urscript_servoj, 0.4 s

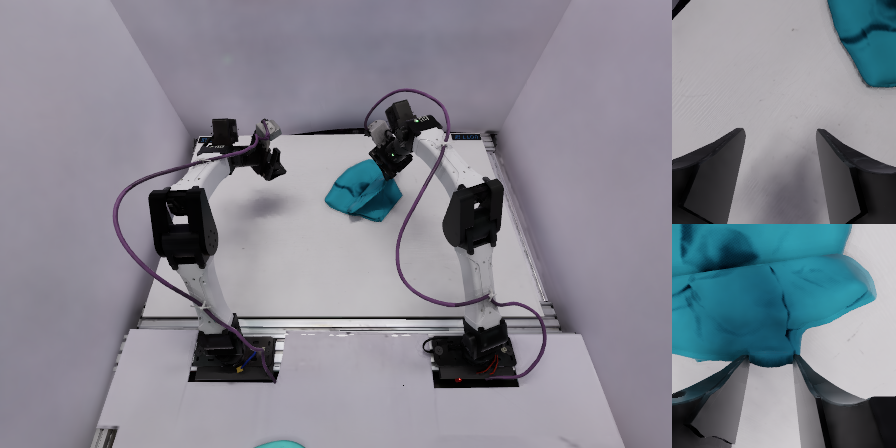R joints 19 134 129 -59 -6 -25, 504 -128 116, 37 24 -90, 70 -71 10, 37. L joints 2 118 93 -21 43 36, 527 222 138, 54 -67 -52, -78 -62 -2, 61. Camera -123 25 859, 51 2 -86, 0 -100 -2
servoj([0.3310, 2.3389, 2.2489, -1.0356, -0.1116, -0.4301]) # right
rq_move(146) # right
servoj([0.0340, 2.0604, 1.6249, -0.3590, 0.7520, 0.6240]) # left
rq_move(73) # left

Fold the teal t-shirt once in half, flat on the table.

servoj([0.3214, 2.3696, 2.1355, -1.0561, -0.0826, -0.4959]) # right
rq_move(255) # right
